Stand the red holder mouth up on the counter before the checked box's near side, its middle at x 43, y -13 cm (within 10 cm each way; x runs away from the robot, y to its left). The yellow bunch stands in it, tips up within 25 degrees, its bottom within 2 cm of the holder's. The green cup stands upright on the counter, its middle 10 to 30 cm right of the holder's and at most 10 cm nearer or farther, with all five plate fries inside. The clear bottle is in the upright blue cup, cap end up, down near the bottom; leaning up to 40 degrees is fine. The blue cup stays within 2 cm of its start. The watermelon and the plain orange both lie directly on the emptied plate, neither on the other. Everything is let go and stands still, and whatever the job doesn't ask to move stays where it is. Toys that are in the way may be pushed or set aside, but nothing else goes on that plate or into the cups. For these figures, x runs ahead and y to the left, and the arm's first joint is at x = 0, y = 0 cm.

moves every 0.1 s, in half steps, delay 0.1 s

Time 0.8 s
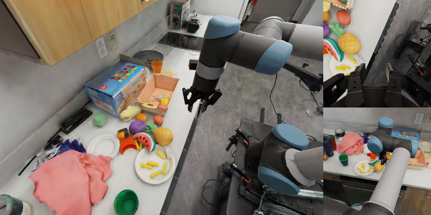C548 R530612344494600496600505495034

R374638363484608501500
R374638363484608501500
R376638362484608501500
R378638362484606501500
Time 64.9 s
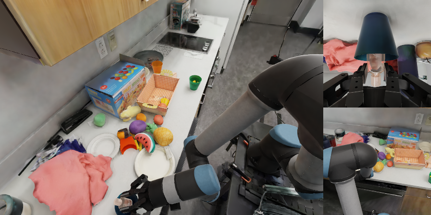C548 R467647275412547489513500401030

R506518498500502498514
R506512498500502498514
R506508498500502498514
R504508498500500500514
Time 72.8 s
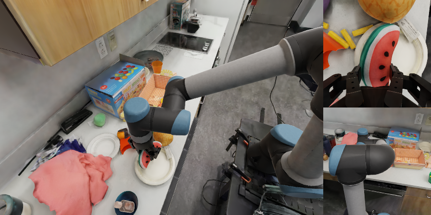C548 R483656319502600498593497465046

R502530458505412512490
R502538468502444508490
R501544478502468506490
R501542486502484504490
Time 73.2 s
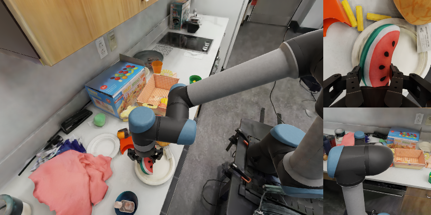C548 R483660314497600499600503506046

R500536492502492502490
R500524494
R500514496
R498506496
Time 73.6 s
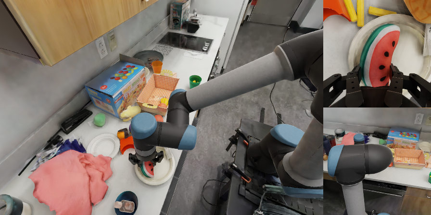C548 R483664314497600500600503509046

hold
R498498498500500500514
R498498498500500500514
R498496500500500500514
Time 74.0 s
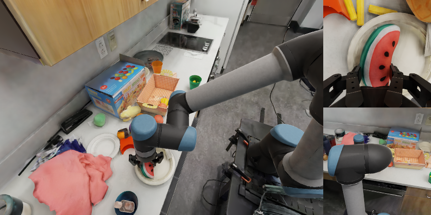C548 R483665313497600500599503510046

R498496500500500500514
R498496500500500500514
hold
hold
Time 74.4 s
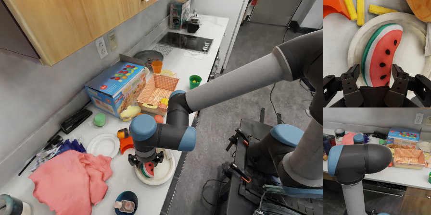C548 R483665313497600500599503510060

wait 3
R500476504
R500454506
R492426538508502498511
R482402571518502493511
R468406616529504488511
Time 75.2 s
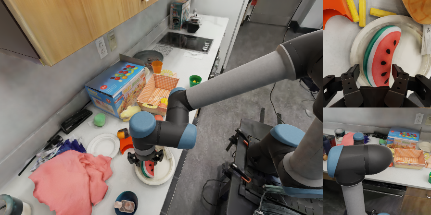C548 R483659315498600501600502510060

R458416650539504484511
R451430673545504482500
R446442687549504479500
R445448695551506479500
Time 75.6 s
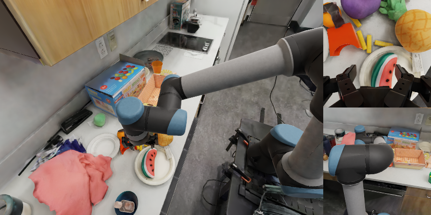C548 R477649333504598518600494508071

R443452699551506477500
R446474691553506477500
R448494681553506477500
R464526644543504482500
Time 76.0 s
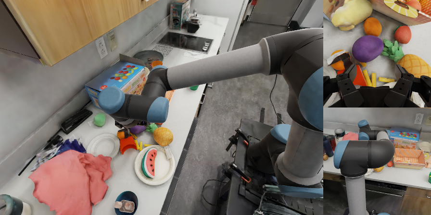C548 R470644356514591538599484503071

R476550611533504484500
R488548573522502491500
R494538544514502493500
R497524526508502498500
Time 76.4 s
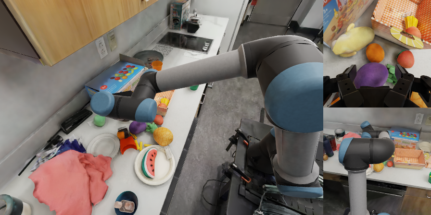C548 R467649368519584550598478500071

R501514514
R500510508
R500506506
R502506504
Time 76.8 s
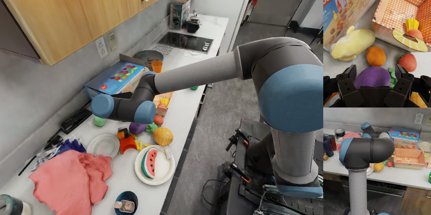C548 R467650369520583551598478499071

R502506504
R502504502
hold
hold
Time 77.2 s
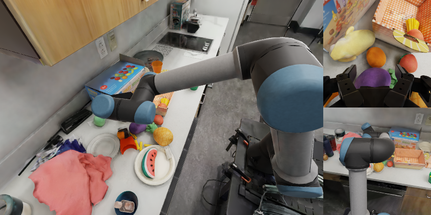C548 R467651370520583552597478498071

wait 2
R509518514498494508500
R515538527497488518500
R520560543497486520500
R523576555497488520500
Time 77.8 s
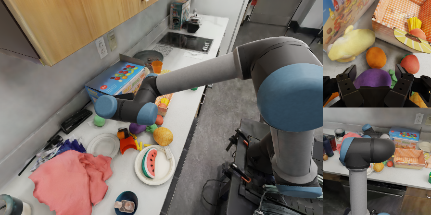C548 R469654372516584551598481501071

R519570553497490516500
R515562547499494510500
R508548536498496506500
R505538526
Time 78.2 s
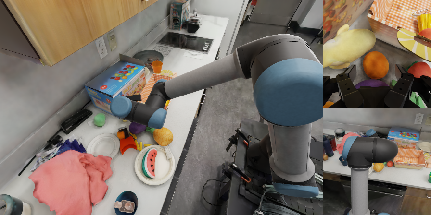C548 R471663378509586551599487505071

R503526516
R501516510
R500508504500500500460
R500504502500500500460
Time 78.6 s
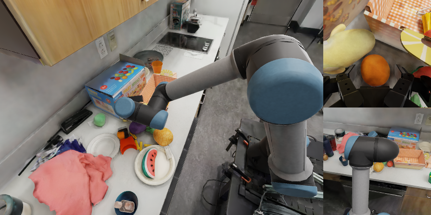C548 R471666380508586551599488505071

R500502500500500500460
hold
R500500500500500500460
R500500500500500500460
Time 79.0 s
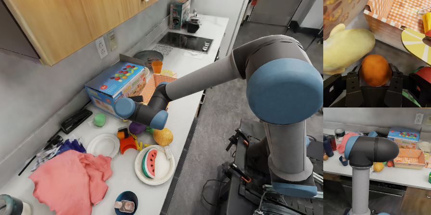C548 R471666380508586551599488505042

R500500500500500500460
R500500500500500500460
R506476498500500500460
R510454493
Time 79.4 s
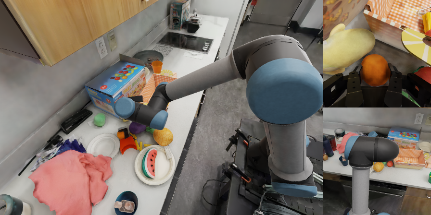C548 R471666380508586551599488505042

R513420485
R513390475
R521380443500478502490
R529376410500456502490
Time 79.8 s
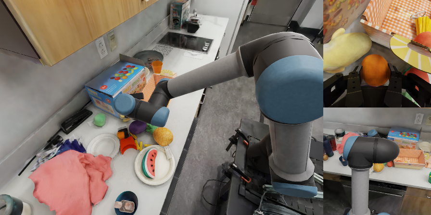C548 R473658378508586550599487506042

R547402371500420502490
R565428340500390502490
R578450319502368502490
R588464307502356502490
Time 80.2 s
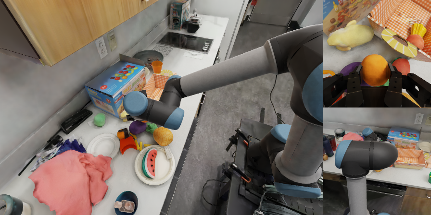C548 R479647363491586549591488539042

R591472301502348502490
R595474297502346502490
R593484301502344504490
R592494305500344504490
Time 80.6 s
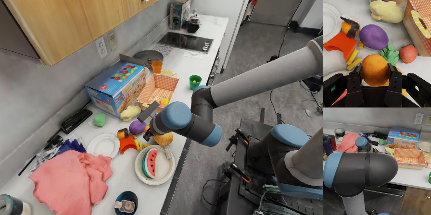C548 R490645339464587534551488585042

R577526338500372504490
R563558366500402504490
R543580412502438504490
R527592444502464504490
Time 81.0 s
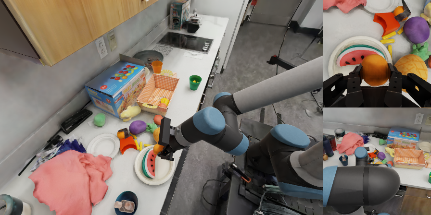C548 R499649321451586512503488599042

R514572467500482502490
R507550482500492502490
R503528490
R502514494
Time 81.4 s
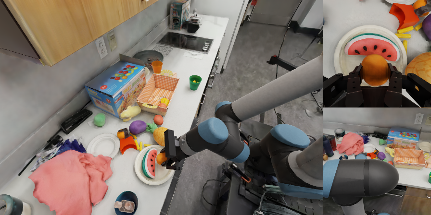C548 R500657318450586508496488599042

R502506494
R500502496
R500500496
hold
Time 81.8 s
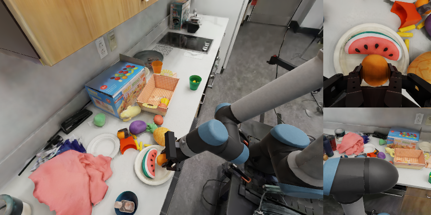C548 R501659317449586508496488599042

hold
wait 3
R500504498500488500490
R500508496500476500490
R502514496500466500490
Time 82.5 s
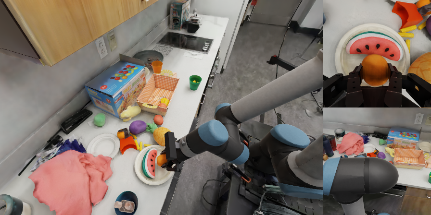C548 R501659316449586507493488599042

R502518496500458500490
R502524498500462500490
R502528498500468500490
R500530500500478500490
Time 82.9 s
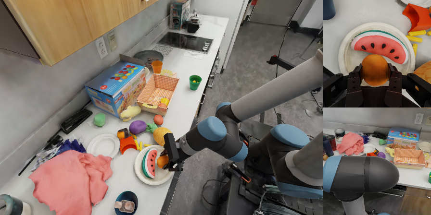C548 R501661315449586498477488597042

R500528502500488500490
R500522504
R500514504
R500508504
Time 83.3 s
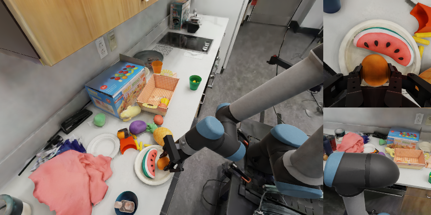C548 R501664315449586495471488595042

R500506504
R500504504500500500516
R500502504500500500516
R500502504500500500516
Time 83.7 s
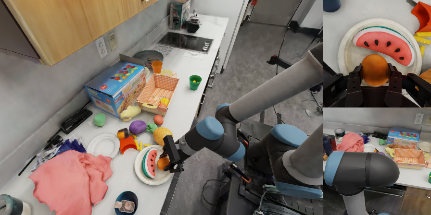C548 R501664315449586495471488595042

R500500504500500500516
R500500502500502500516
hold
hold
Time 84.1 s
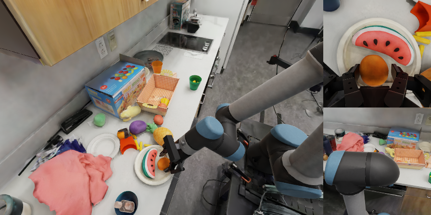C548 R501665316449586495472488595058

hold
hold
hold
R514476499
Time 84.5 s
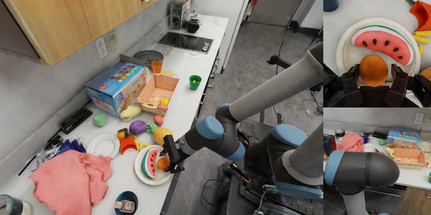C548 R501664316449586496472488595058

R528452500
R514422507500524500527
R497400514500550500527
R443412525500588506527
R394430534501618514527
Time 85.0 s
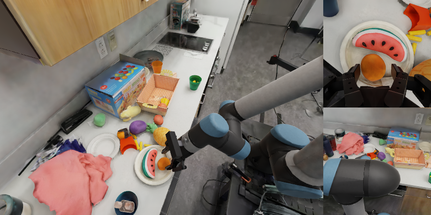C548 R502656317449586502484488598067

R354450540503640520518
R330468541503652524500
R320484542506654534500
R318494540508654542500
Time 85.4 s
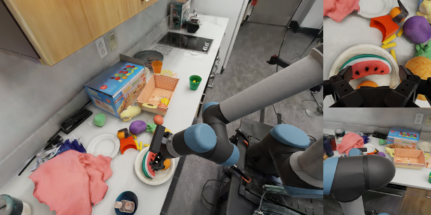C548 R485651323454583532542488590085

R336502535510634544500
R357508528512616543500
R399508518512580533500
R434506510509550524500
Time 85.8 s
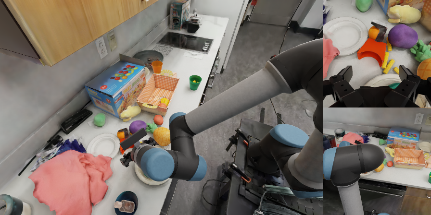C548 R468651327465575556581495558085

R464504504505526514500
R482502501502512506500
R490500501500506502500
R494500500
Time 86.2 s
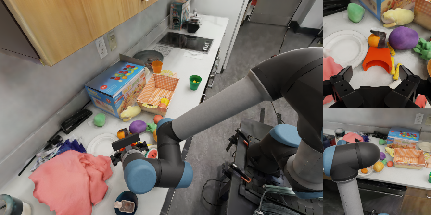C548 R462652327469571563590500544085

hold
hold
hold
hold
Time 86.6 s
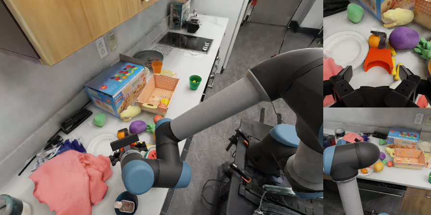C548 R462652328470571564590500543085

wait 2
R501518510500510500500
R499538520500520500500
R496558530500522500500
R492572538500522502500
R490568539500516502500
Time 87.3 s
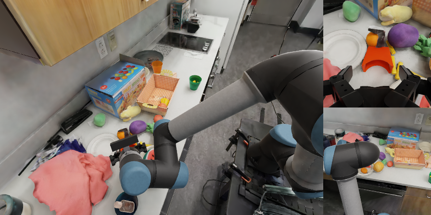C548 R461657329474571565593500538085

R490562537502510502500
R492546530502506500500
R493536524
R495522518
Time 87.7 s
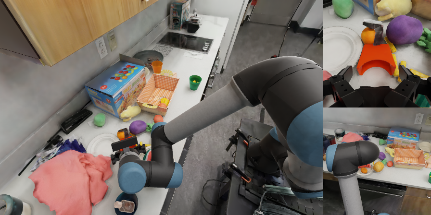C548 R460664333476571566594500534085

R497514512
R498506508
R498502506
R498500506500502502460
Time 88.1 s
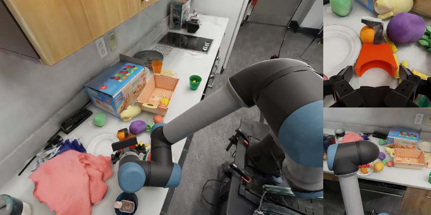C548 R460665334477571567594499534085

R500500504500500502460
R500498502500500502460
hold
R502500500500500500460
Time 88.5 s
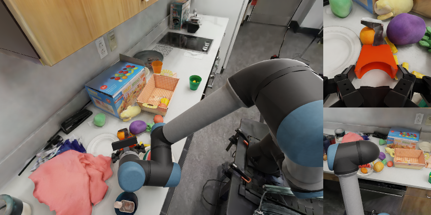C548 R460665335476570567594500533073

R502502500500500498460
R502502498500500498460
R507480488500500498460
R509458477
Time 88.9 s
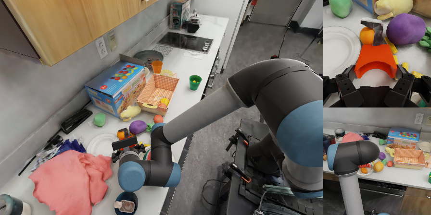C548 R460665335476570567594500533072

R517414473503488486490
R522376471507474474490
R538344490513448447490
R551324509520424425490
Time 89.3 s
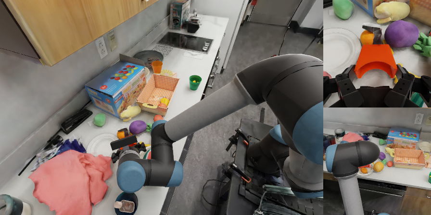C548 R462656332478571567592492539072

R584344539523406409490
R616370564525394399490
R647406586524390395490
R670432597524388393490
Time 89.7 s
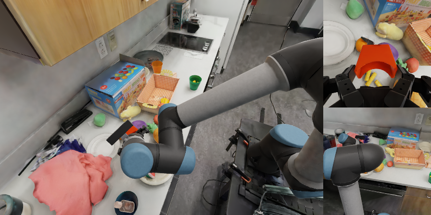C548 R471640336480573566566461564072

R684448606524386391490
R692458610524384389490
R697462616524382387490
R701464621522378385490
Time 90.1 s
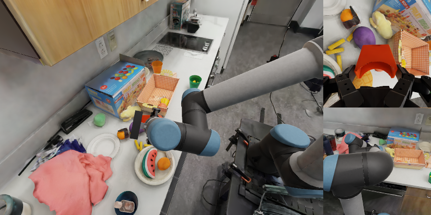C548 R493633349483575564504435576072

R690462640520374383490
R683460658518368381490
R672458677517364379490
R667456695515358375490
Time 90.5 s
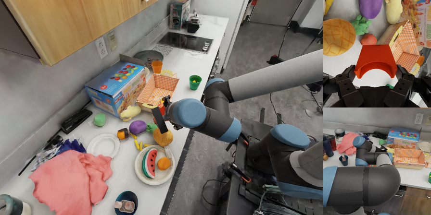C548 R511629362487576563450440563072

R663460707515352371490
R662462718515346367490
R647482700515358377490
R634500683514368387490
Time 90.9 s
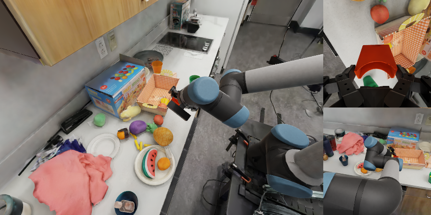C548 R523627378490578561414462535072

R615528656511390407490
R595552629510412425490
R573574598507434446490
R552588565506456464490
